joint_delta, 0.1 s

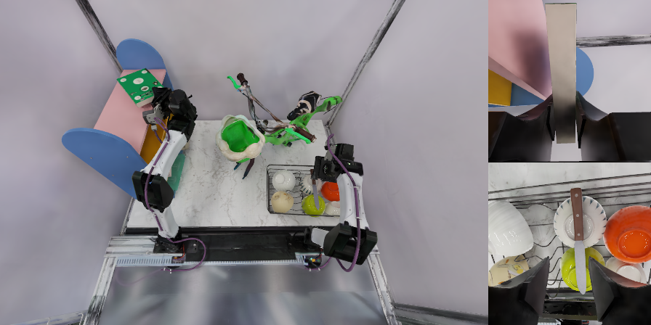R joints -17 71 65 -57 -10 -3, 263 -349 173, 50 5 -87, -13 -98 -13, 50. L joints -14 107 106 17 -80 -75, 509 348 449, 40 92 4, -1 -4 100, 21. Camera -137 -7 960, 52 0 -85, -1 -100 0

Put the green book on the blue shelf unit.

R512514510465533474495 L502502498501507495479
